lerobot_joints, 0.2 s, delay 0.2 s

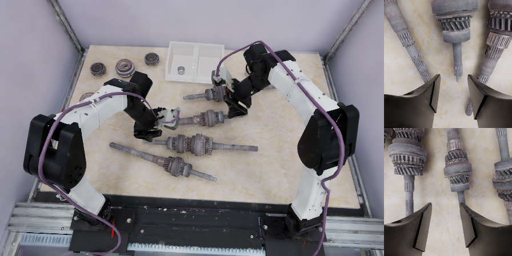R joints 19 115 103 -67 -36 -63, 365 -98 137, -7 62 -78, 99 -4 -12, 50. L joints -18 98 70 -57 25 77, 289 170 80, -7 -43 -90, -99 12 2, 49. Camera -81 16 840, 46 2 -89, 4 -100 0
{"right_j1.pos": 19.0, "right_j2.pos": 115.1, "right_j3.pos": 102.8, "right_j4.pos": -67.3, "right_j5.pos": -36.3, "right_j6.pos": -62.8, "right_grip.pos": 55, "left_j1.pos": -18.5, "left_j2.pos": 98.0, "left_j3.pos": 70.4, "left_j4.pos": -57.1, "left_j5.pos": 24.9, "left_j6.pos": 77.2, "left_grip.pos": 54}

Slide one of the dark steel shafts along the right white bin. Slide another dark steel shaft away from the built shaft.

{"right_j1.pos": 15.5, "right_j2.pos": 125.7, "right_j3.pos": 121.9, "right_j4.pos": -79.2, "right_j5.pos": -24.2, "right_j6.pos": -76.2, "right_grip.pos": 51, "left_j1.pos": -16.8, "left_j2.pos": 90.3, "left_j3.pos": 64.5, "left_j4.pos": -62.6, "left_j5.pos": 13.6, "left_j6.pos": 87.2, "left_grip.pos": 55}
